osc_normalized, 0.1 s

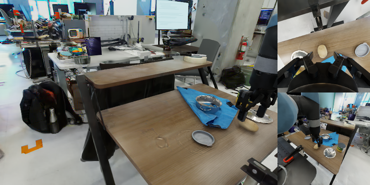R 483 -126 53, 0 -1 -100, 19 98 -1, 76. Camera 275 434 340, 77 -47 -43, -50 -86 4

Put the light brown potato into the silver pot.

[0.000, 0.000, 0.000, 0.000, 0.000, 0.000, -0.78]
